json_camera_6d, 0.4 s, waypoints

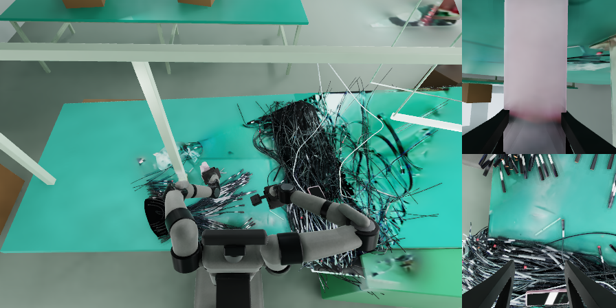R 192 235 1168, -2 57 82, -27 -80 54, 46. L -147 104 1462, -44 -26 86, -85 42 -31, 37. Camera 1374, 2 -56 -83
{"right": {"position": [0.192, 0.235, 1.168], "rotation": [-0.962, 0.210, -0.173, -0.271, -0.797, 0.540], "gripper": 0.046}, "left": {"position": [-0.147, 0.104, 1.462], "rotation": [0.282, 0.867, 0.412, -0.853, 0.423, -0.307], "gripper": 0.037}}

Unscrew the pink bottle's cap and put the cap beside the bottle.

{"right": {"position": [0.192, 0.235, 1.168], "rotation": [-0.962, 0.210, -0.173, -0.271, -0.797, 0.540], "gripper": 0.048}, "left": {"position": [-0.147, 0.104, 1.462], "rotation": [0.282, 0.867, 0.412, -0.853, 0.423, -0.306], "gripper": 0.027}}
